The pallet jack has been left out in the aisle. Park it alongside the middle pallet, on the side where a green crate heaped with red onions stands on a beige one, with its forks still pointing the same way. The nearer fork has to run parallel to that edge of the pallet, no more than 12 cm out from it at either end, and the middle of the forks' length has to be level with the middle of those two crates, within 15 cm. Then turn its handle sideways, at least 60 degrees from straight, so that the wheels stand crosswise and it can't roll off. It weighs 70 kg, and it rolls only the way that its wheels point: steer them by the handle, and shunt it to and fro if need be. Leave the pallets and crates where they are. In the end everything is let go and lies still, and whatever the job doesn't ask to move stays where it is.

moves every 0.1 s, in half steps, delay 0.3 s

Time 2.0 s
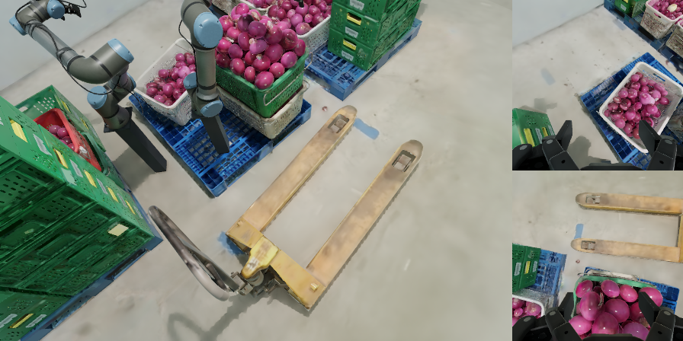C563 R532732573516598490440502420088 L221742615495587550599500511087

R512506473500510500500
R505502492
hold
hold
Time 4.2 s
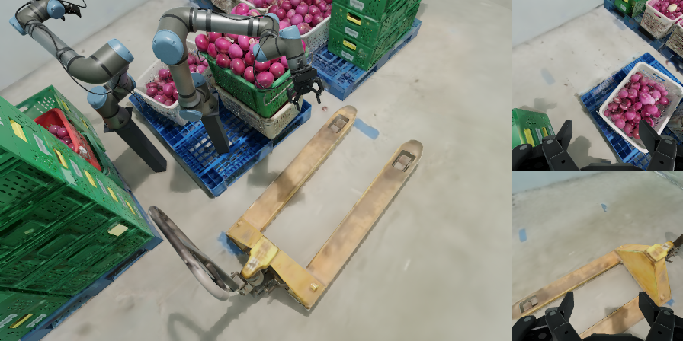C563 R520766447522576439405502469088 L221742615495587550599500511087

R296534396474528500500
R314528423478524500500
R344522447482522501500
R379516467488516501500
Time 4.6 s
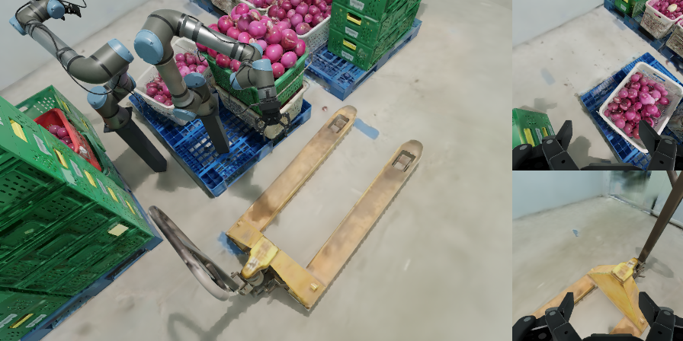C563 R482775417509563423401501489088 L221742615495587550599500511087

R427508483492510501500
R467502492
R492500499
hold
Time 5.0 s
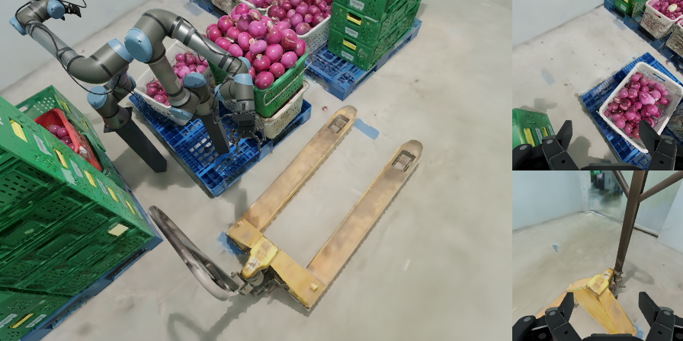C563 R455779408499554416400500502088 L221742615495587550599500511087

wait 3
R502498496
R507496481500506500500
R517496461500512500500
R525498436500518500500
R530502414500522500500
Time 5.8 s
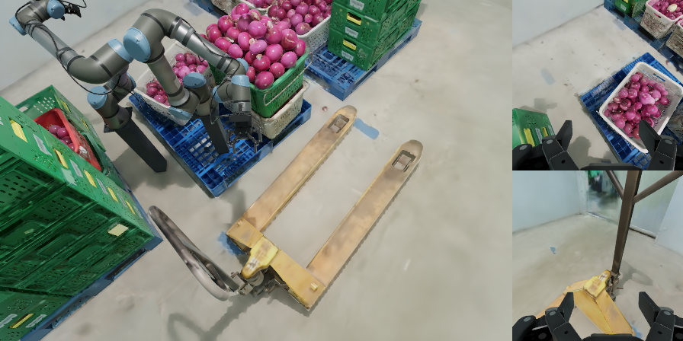C563 R453779407498553415400500503088 L221742615495587550599500511087

R530508394500526498500
R529518376500530498500
R526530362498532498500
R517544348498536500500
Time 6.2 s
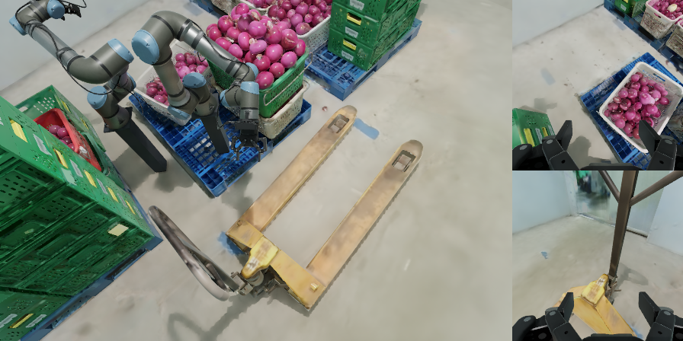C563 R457779395488553416401500514088 L221742615495587550599500511087

R505560339498538500500
R490574332498538500500
R474588333496538500500
R460600338496536500500
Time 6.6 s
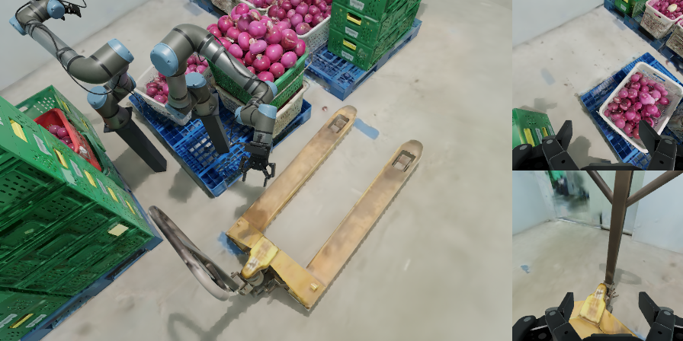C563 R462783373474552419405501531088 L221742615495587550599500511087

R445608348496536500500
R434612360496532500500
R427612375496530502500
R424608395496528502500
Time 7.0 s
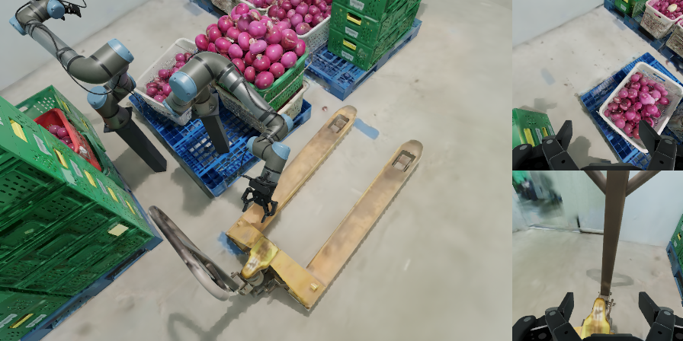C563 R457801340453551428417502556088 L221742615495587550599500511087

R428596413496524502500
R433582435496520500500
R448562452498514502500
R468540472498508500500
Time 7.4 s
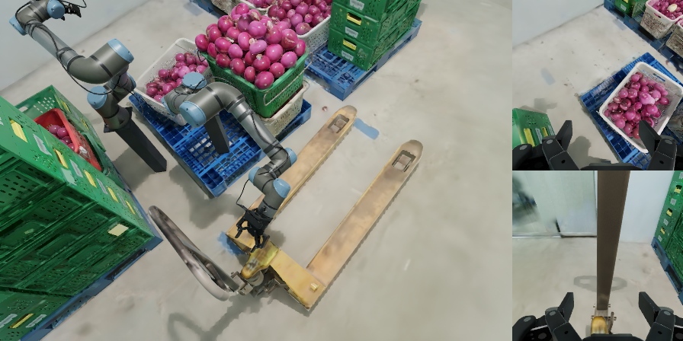C563 R444820318440548437429503570088 L221742615495587550599500511087

R485518487
R496508498
R498506500
R500506500
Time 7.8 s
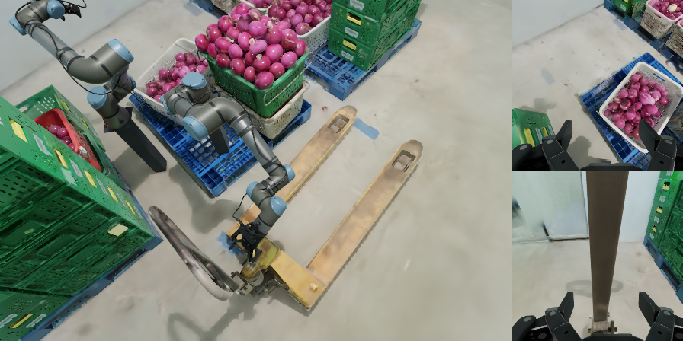C563 R436830310434547441435504576088 L221742615495587550599500511087

R500504500
hold
hold
hold
R491504493498500504500
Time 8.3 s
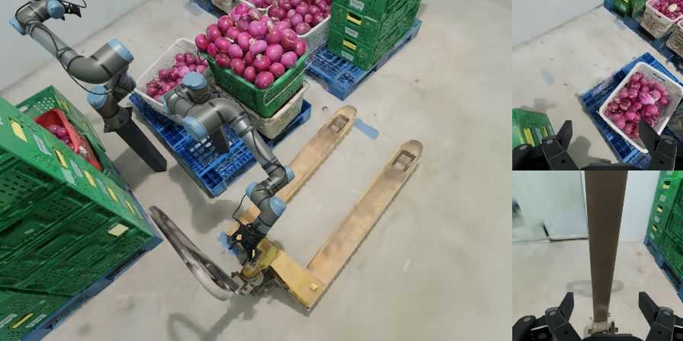C563 R435831309435547441435504576088 L221742615495587550599500511087

R483506483496500506500
R474504478493500509500
R474504478493500509500
R474504478493500509500
R476504478493500509500
R478504479492500507500
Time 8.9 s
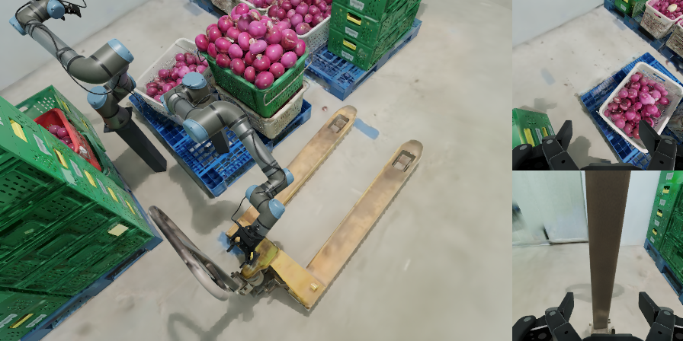C563 R432832307433543440434504575088 L221742615495587550599500511087

R481504481492498507500
R478504479492498507500
R476504478493498509500
R474504478493500509500
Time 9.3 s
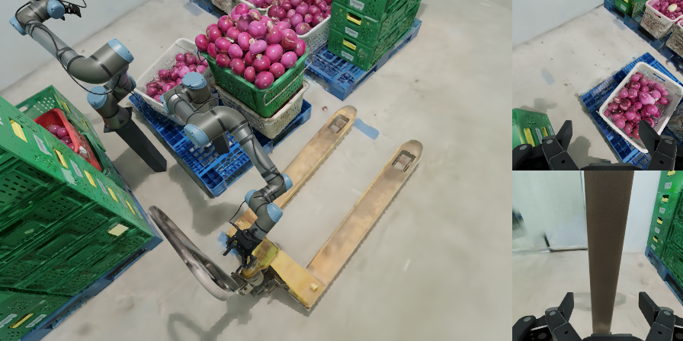C563 R428833303431537438434504575088 L221742615495587550599500511087

R479504481494500506500
R481504483494500506500
R483502483494500506500
R481502483494500506500
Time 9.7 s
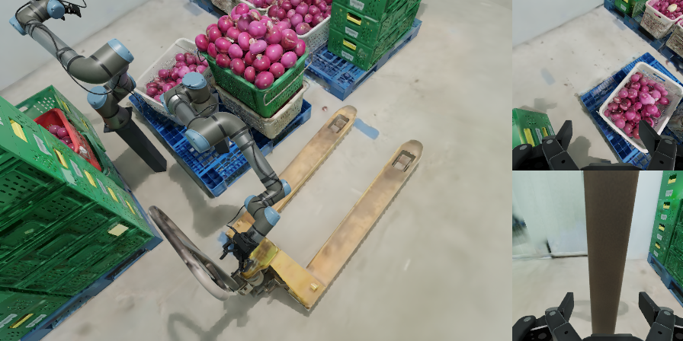C563 R424834299430531435433504574088 L221742615495587550599500511087

R483502485494500504500
R485504489496500504500
R487502489496500504500
R487502491496500504500
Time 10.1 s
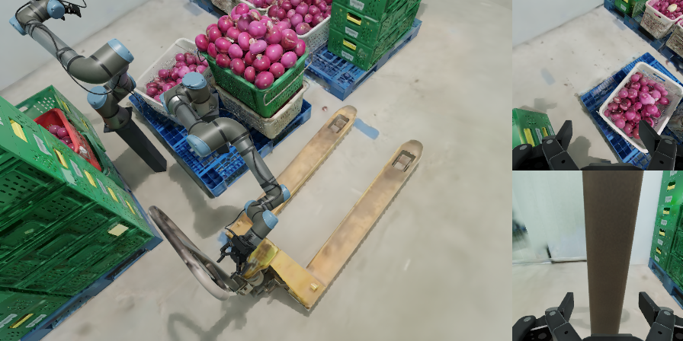C563 R421834296429526434433504574088 L221742615495587550599500511087

R489500491
R492500495
R494500494498500502500
R494502494
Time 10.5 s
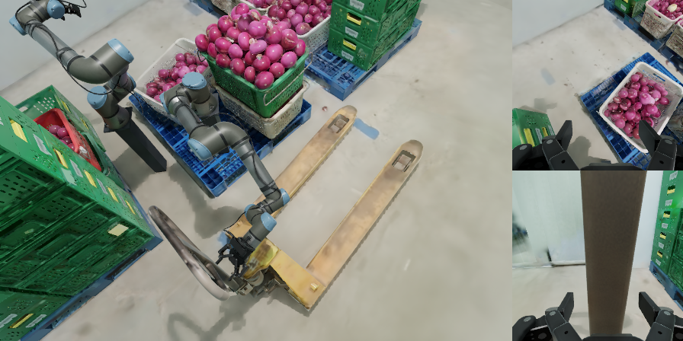C563 R419835294429523434433505574088 L221742615495587550599500511087

R491502493
R492500495
R494500494
R494500496
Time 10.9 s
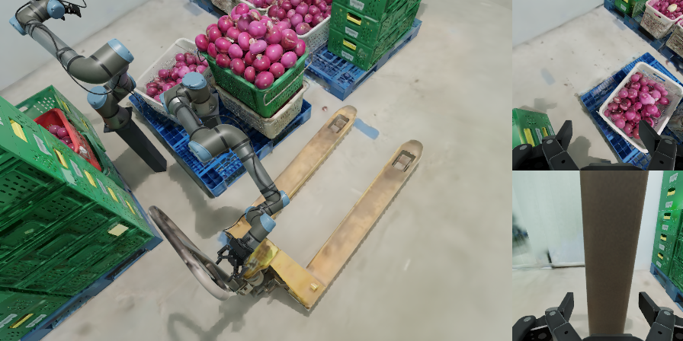C563 R418835293429521433432505574088 L221742615495587550599500511087

R494502494
R494502496
R498502496
R498500496
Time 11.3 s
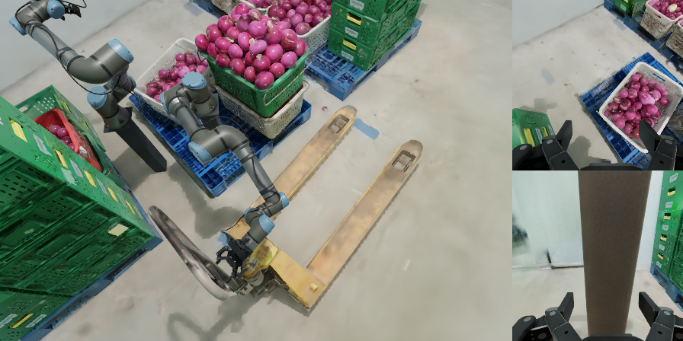C563 R416835292429521433433505574088 L221742615495587550599500511087

R496500496
R494500496
R496502496
R496502496
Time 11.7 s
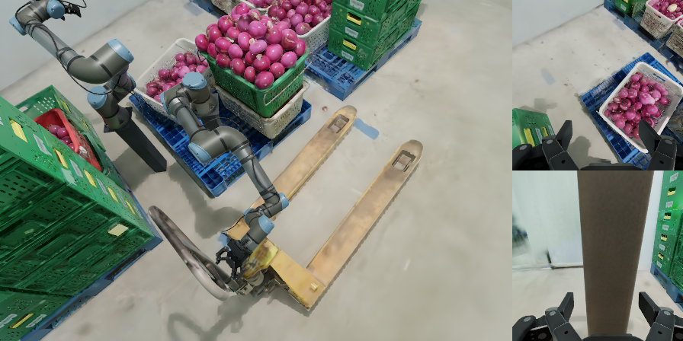C563 R416836291429521433433505574088 L221742615495587550599500511087

R496502496
R496500498
R498500496
R496500496
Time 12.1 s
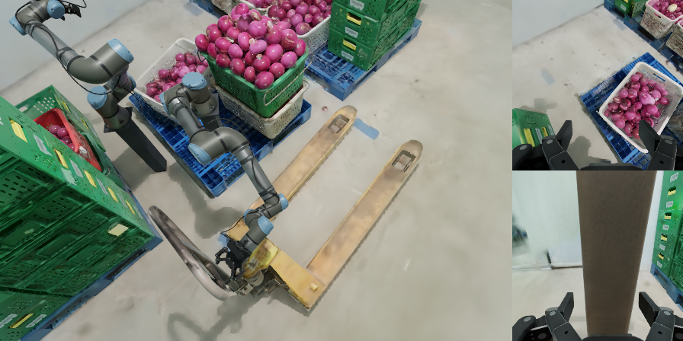C563 R415836291429521433433505574088 L221742615495587550599500511087

R496500498500500500460
R498500500500500502460
R500500500500500500460
R500496500498500500460
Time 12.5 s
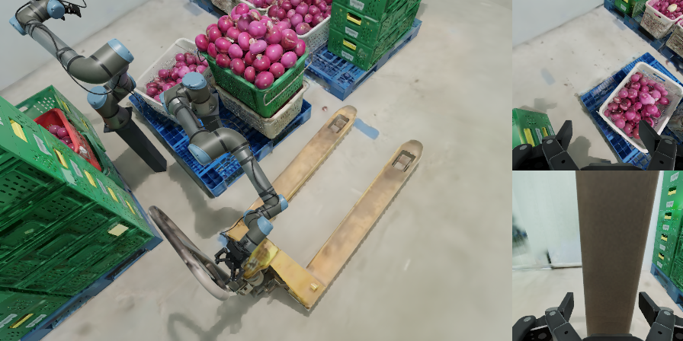C563 R415836290429521433433505574088 L221742615495587550599500511087

R500500500500500500460
R500498500500500500460
R500498500500500500460
R500498500500500500460
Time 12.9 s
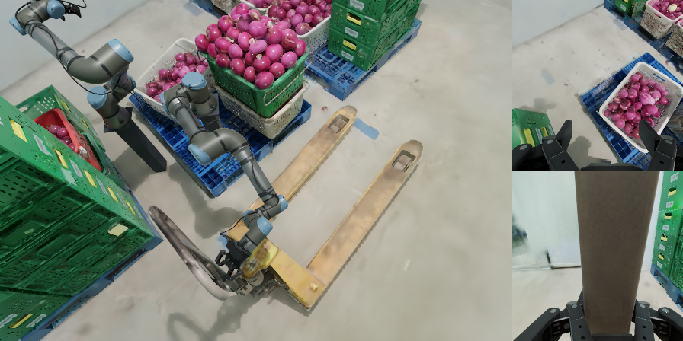C563 R414836290429521433433505574053 L221742615495587550599500511087

hold
hold
hold
hold
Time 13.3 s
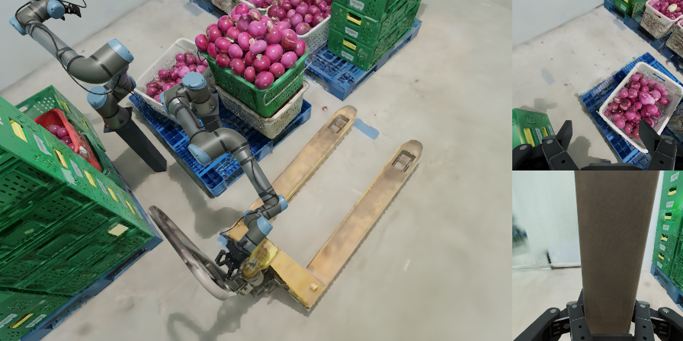C563 R414836290429521433432505574053 L221742615495587550599500511087

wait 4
R502498502
R504498504
R506500506
R508500505
R510498505
R510498505
R512500505
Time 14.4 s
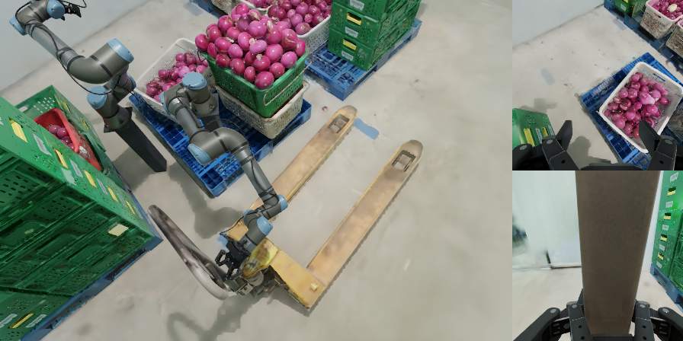C563 R414836291428521434433504574053 L221742615495587550599500511087

R512500505
R510500503
R510500503
R512500503
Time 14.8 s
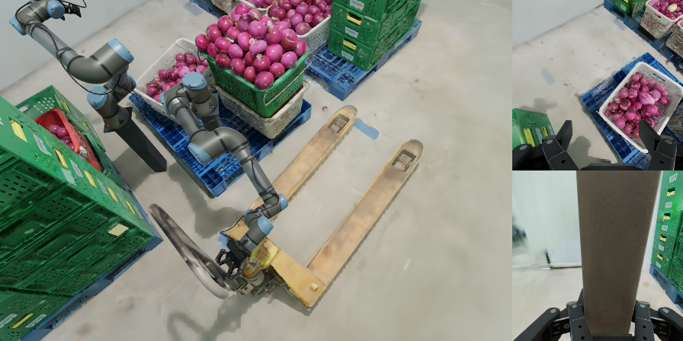C563 R415836291428521434433504574054 L221742615495587550599500511087

R512500503
R512500503
R512500503
R512500503
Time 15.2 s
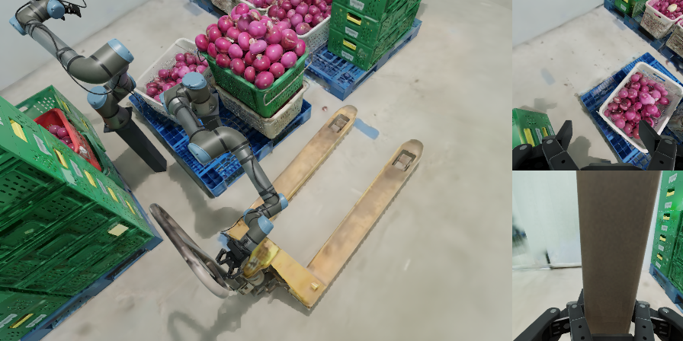C563 R415836292428521434433504574053 L221742615495587550599500511087

R512500503
R512500503
R512500503
R514500505
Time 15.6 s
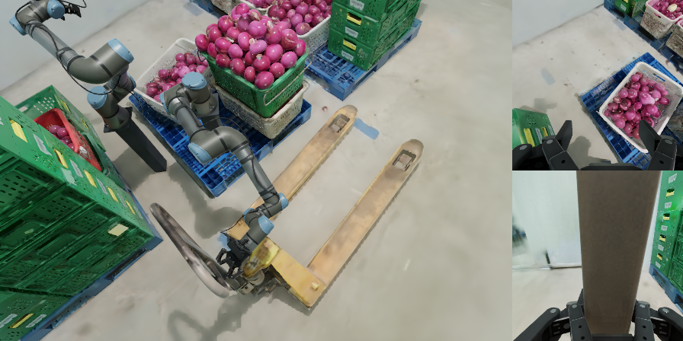C563 R415836292428521434433504574053 L221742615495587550599500511087

R514500505
R517500507
R517500507
R517500507
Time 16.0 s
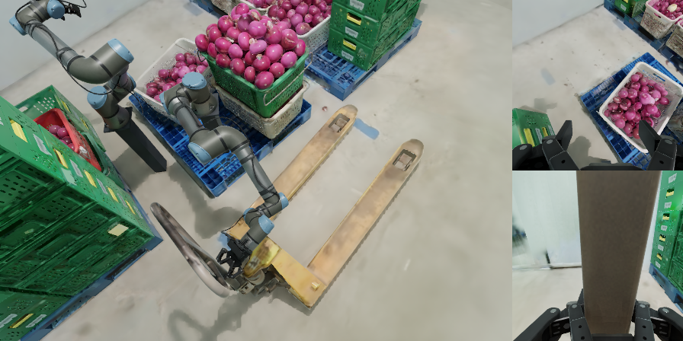C563 R415836292428521434433504574053 L221742615495587550599500511087

R517500507
R517500507
R517500507
R519500507
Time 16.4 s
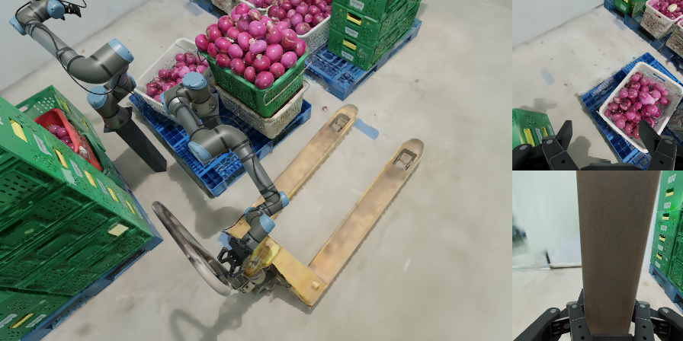C563 R417836293428521434433504574053 L221742615495587550599500511087

R519500507
R519500509
R519500509
R519500509
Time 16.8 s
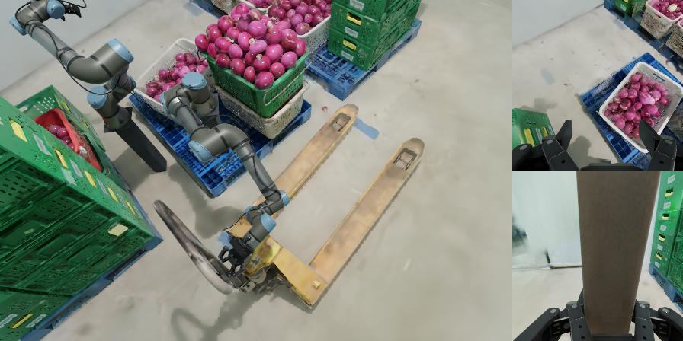C563 R418836294428521434433504574053 L221742615495587550599500511087

R519500507
R519500507
R519500507
R519500509
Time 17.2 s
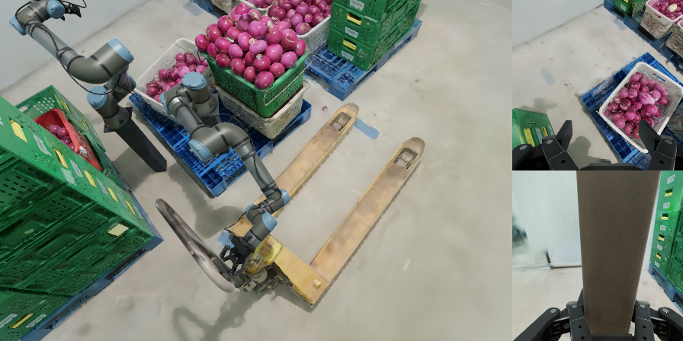C563 R419836296428521434433504574053 L221742615495587550599500511087

R521500509
R519500509
R519500509
R519500509
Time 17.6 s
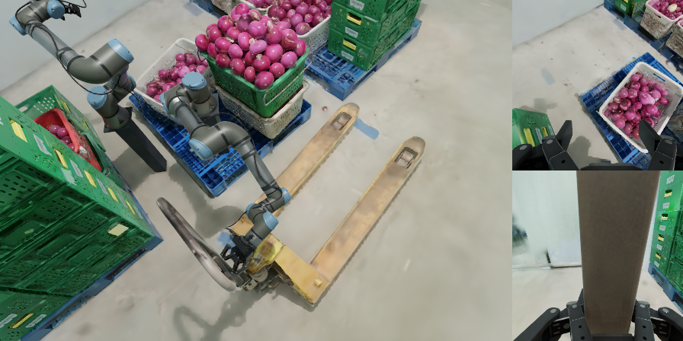C563 R420836297428521434433504574053 L221742615495587550599500511087

R500500500
R500500500500500500490
R491498489
R491500489
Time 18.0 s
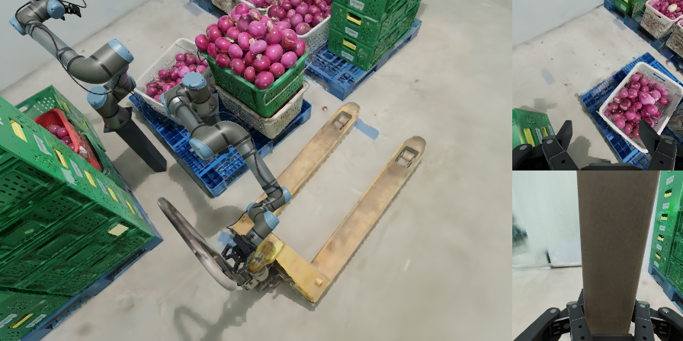C563 R421836297428521434433504574053 L221742615495587550599500511087

R494500494
hold
hold
hold
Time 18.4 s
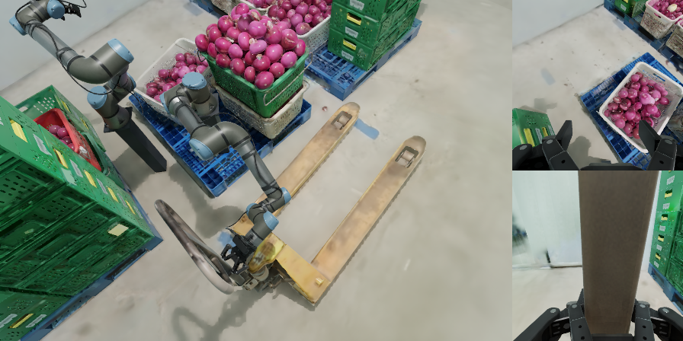C563 R420836296428521434433503574054 L221742615495587550599500511087

R498500496
R496500494502500498490
R489502489504500496490
R485504485506500494490
R481504481505500492490
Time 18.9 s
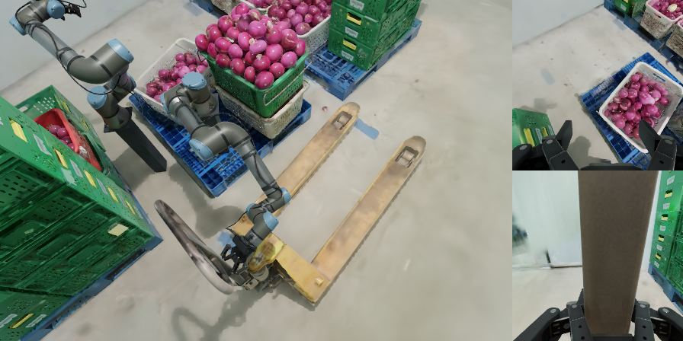C563 R420836296428521434433504574053 L221742615495587550599500511087

R478506479507500491490
R478506477507500491490
R476506478507500491490
R476506478507500491490
